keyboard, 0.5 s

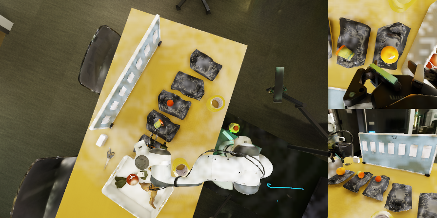R -98 1266 -189, 1 100 -1, -30 -1 -95, 88. Camera 1432, 0 100 7, 100 0 0

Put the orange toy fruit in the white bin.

> a1 f39
